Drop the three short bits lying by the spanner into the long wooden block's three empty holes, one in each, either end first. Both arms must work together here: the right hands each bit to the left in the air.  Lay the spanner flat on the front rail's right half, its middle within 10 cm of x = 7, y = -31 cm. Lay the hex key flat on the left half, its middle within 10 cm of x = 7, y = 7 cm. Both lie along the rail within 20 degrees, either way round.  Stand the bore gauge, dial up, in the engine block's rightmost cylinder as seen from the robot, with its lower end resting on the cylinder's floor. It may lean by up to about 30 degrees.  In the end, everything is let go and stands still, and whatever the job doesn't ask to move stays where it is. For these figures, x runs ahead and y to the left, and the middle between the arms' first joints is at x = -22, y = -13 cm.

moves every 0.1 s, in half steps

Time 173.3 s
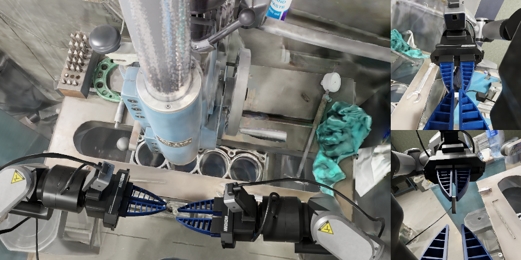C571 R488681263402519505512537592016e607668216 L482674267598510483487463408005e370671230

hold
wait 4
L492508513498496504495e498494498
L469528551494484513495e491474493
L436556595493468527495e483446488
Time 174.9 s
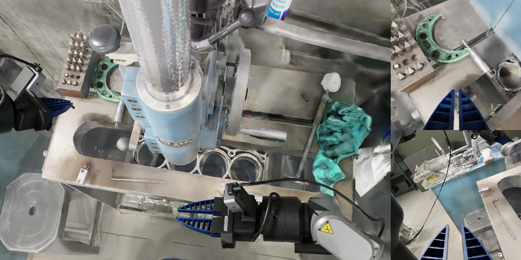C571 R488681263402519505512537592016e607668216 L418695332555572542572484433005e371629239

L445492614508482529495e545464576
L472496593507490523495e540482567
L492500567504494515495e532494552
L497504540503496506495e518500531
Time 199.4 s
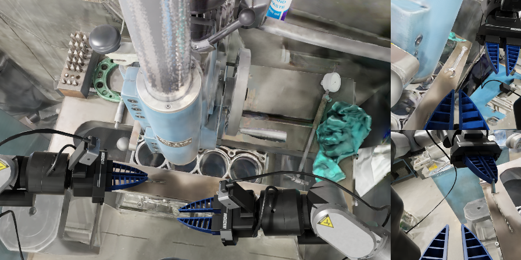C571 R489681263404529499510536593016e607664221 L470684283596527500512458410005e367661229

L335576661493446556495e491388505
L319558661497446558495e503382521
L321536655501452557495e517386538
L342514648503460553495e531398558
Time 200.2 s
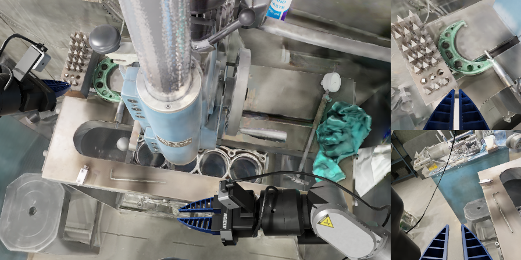C571 R489681263404529499510536593016e607664221 L416693344545576547578493438005e376624248

L491500569506494515495e532490550
L497504540503498508495e520498531
L498504516e508500513
L498502504
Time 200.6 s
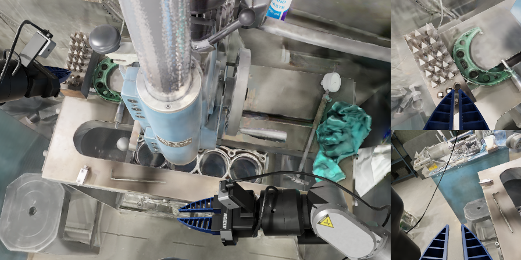C571 R489681263404529499510536593016e607664221 L415693353538578550580500440005e381623255

hold
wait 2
L502502502
L503504504
L503504504
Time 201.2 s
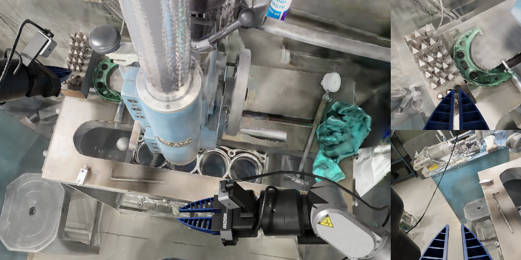C571 R489681263404529499510536593016e607664221 L415693354538578550580500440005e381623255

L503504504
L503502504
L503504504
L503504504
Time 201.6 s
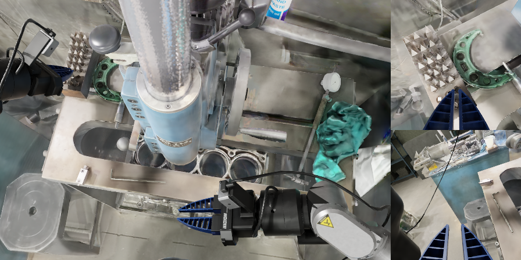C571 R489681263404529499510536593016e607664221 L416694354538578550580500440005e382623256

L503504504
L503504506
L501506506
L501504504
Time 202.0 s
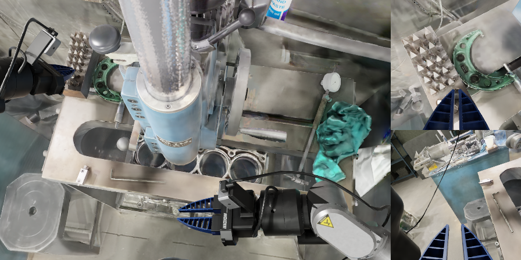C571 R489681263404529499510536593016e607664221 L416695355538578550580500440005e382623257

L502504502
L502506502
L502508502
L503506504
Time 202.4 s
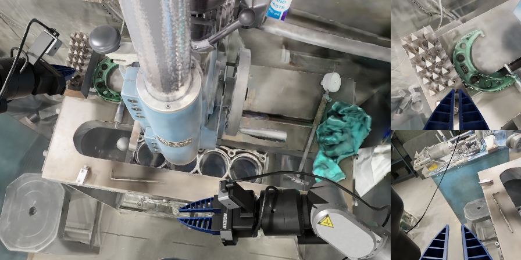C571 R489681263404529499510536593016e607664221 L417696356538578550580500440005e383623258

L503504504
L502506502
L500508500
L500508500
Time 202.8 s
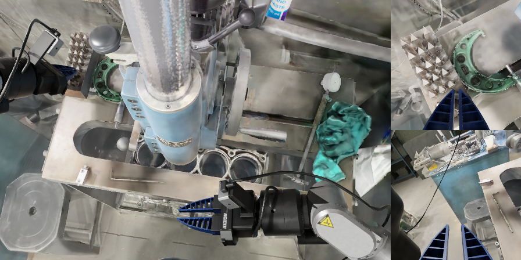C571 R489681263404529499510536593016e607664221 L417697357538578550580500440005e383623259

L502508500
L502506500
L500506500
L500508500
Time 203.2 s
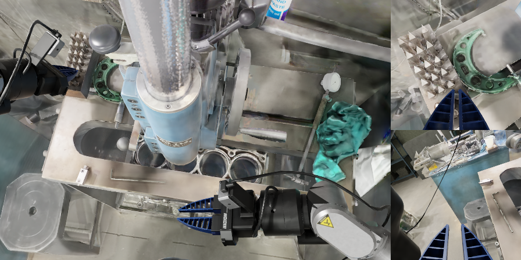C571 R489681263404529499510536593016e607664221 L417698357538578550580500440005e383624259

L500508500
L502506500
L502506500
L500508500
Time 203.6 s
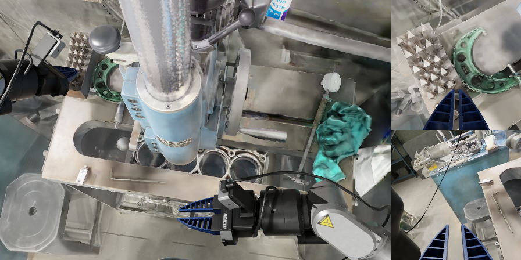C571 R489681263404529499510536593016e607664221 L417699357538578550580500440005e383624259

L500510498
L500506500
L502506500
L502508500
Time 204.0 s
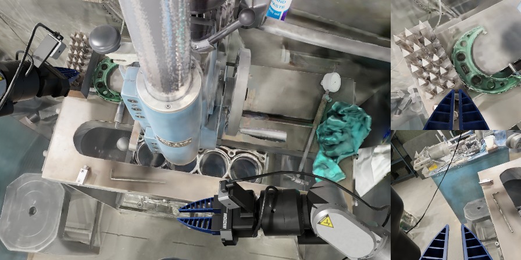C571 R489681263404529499510536593016e607664221 L417700357538578550580500440005e383624260

L500508500
L500508498
L502506498
L502504498
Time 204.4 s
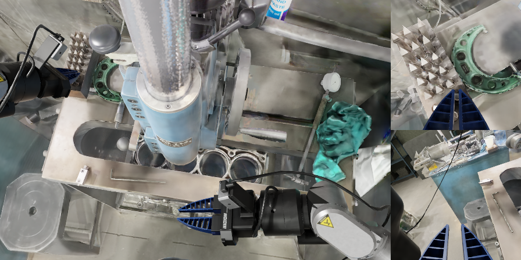C571 R489681263404529499510536593016e607664221 L417701357538578550580500440005e383625260

hold
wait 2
L500502500500500500514
L500502500500500500508
L500502500500500500505
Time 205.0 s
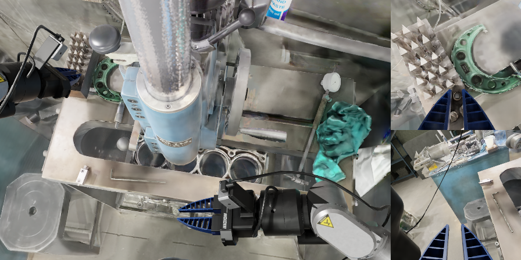C571 R489681263404529499510536593016e607664221 L417702357538578550580500440013e383625260

hold
hold
hold
L500492500
L500484500
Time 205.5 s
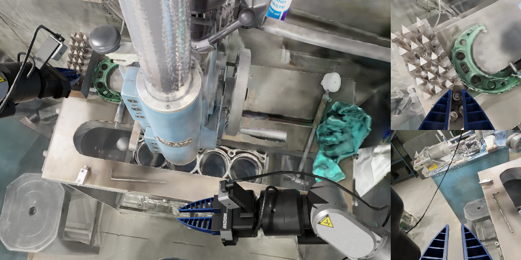C571 R489681263404529499510536593016e607664221 L417702356538578550580500440013e383625260

L493458491
L482436482
L473418472502498500538
L469414462502500500538
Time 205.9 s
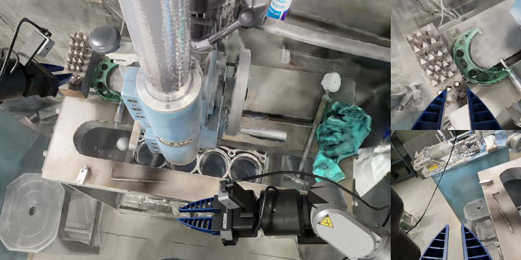C571 R489681263404529499510536593016e607664221 L414689351537579550580500440035e380622253

L481446477502500498525
L494478497502500498506
hold
hold
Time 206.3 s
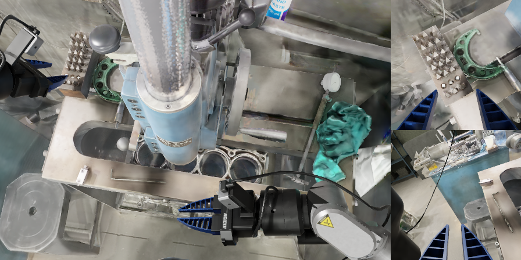C571 R489681263404529499510536593016e607664221 L412685350538578550580500440050e378622250

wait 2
R507504505498504498500
R515506512498506498500
R530512522495514493500
R542516532491518491500
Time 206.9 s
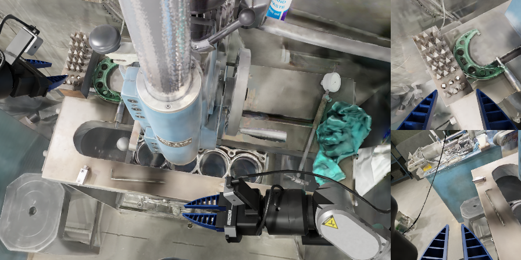C571 R493683266405532505517538591016e609661219 L412684350538578550580500440050e378622250

R552520537489522489510
R557522543490526487510
R544518532493520489506
R546516532491520489500
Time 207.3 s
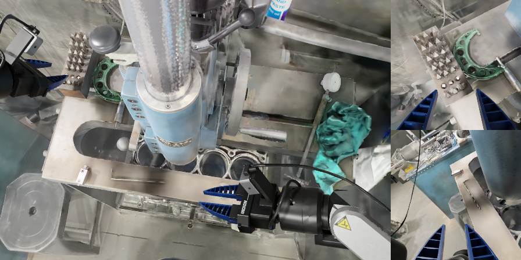C571 R503686273410540516534542584026e611653213 L412684350538578550580500440050e378622250

R556518539489524489500
R550516536491520489500
R548518536489520489500
R553518543490524487500
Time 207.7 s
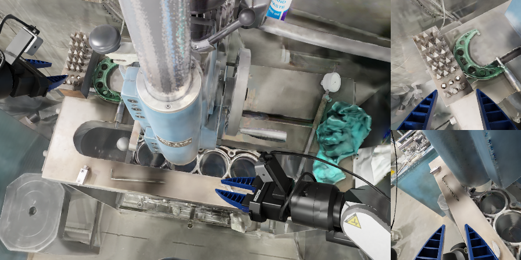C571 R511689279415547525547545576026e612646211 L412684350538578550580500440050e378622250

R548514538493520489500
R548512536493518489500
R555514543490524487500
R546512538491520489500
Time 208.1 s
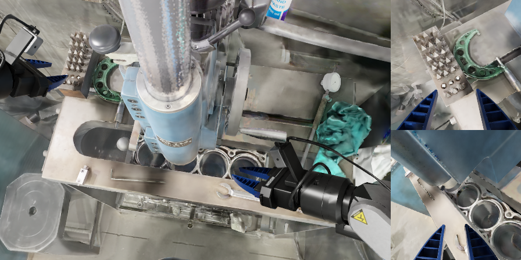C571 R522692288425557535564545563026e612640210 L412684350538578550580500440050e378622250

R546510538493518489500
R553512545490522487500
R545508540492520487500
R543506540493518489500
